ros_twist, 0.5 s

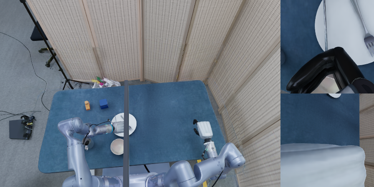R 333 -406 233, 46 47 -75, 83 8 56, 25, tips -13 100 106, -31 124 131, -29 79 78, -42 81 65, -57 77 56. L 400 120 81, 8 28 -96, 11 -96 -27, 2, tips 9 97 103, 29 106 138, 31 72 91, 42 74 73, 59 72 66. Camera -94 -32 1301, 55 -2 -83, -6 -100 -1

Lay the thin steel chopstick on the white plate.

right_twist: {linear: {x: 0.000, y: 0.000, z: 0.000}, angular: {x: 0.00, y: 0.00, z: 0.00}}
right_gripper: {position: 0.030}
right_thumb: {thumb_x: 0.000, thumb_y: 0.000, thumb_z: 0.000}
right_index: {index_x: 0.000, index_y: 0.000, index_z: 0.000}
right_middle: {middle_x: 0.000, middle_y: 0.000, middle_z: 0.000}
right_ring: {ring_x: 0.000, ring_y: 0.000, ring_z: 0.000}
right_little: {little_x: 0.000, little_y: 0.000, little_z: 0.000}
left_twist: {linear: {x: 0.008, y: -0.061, z: -0.041}, angular: {x: -0.23, y: -0.13, z: 0.22}}
left_gripper: {position: 0.000}
left_thumb: {thumb_x: 0.000, thumb_y: 0.000, thumb_z: 0.000}
left_index: {index_x: 0.000, index_y: 0.000, index_z: 0.000}
left_middle: {middle_x: 0.000, middle_y: 0.000, middle_z: 0.000}
left_ring: {ring_x: 0.000, ring_y: 0.000, ring_z: 0.000}
left_little: {little_x: 0.000, little_y: 0.000, little_z: 0.000}
